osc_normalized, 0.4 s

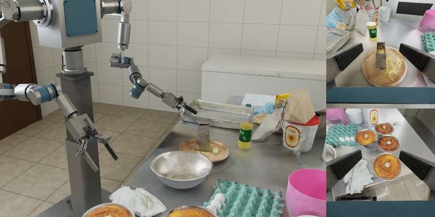R 629 -412 265, 74 -2 -67, -1 -100 1, 93. L 580 327 205, 74 41 -53, 49 -87 1, 92. Base. Camera 1385 -1140 862, -54 77 -34, 82 58 0

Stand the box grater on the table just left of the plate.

[0.000, 0.000, 0.000, 0.000, 0.000, 0.000, -0.98, 0.066, 0.027, -0.127, 0.004, 0.006, -0.017, -0.98, 0.001, 0.000, -0.001]
